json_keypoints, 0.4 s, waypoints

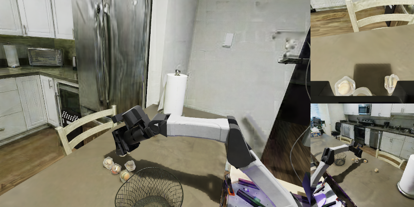R 625 89 58, 79 -9 -61, -14 -99 -3, 33. Camera 254 533 499, 43 -83 -35, -88 -48 7
{"arm": {"points": [530.9, 99.8, 131.5, 628.8, 115.2, 58.9, 621.6, 63.0, 57.2]}}

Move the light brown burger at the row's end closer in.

{"arm": {"points": [529.8, 116.6, 161.1, 624.3, 165.9, 100.7, 636.2, 118.4, 100.4]}}
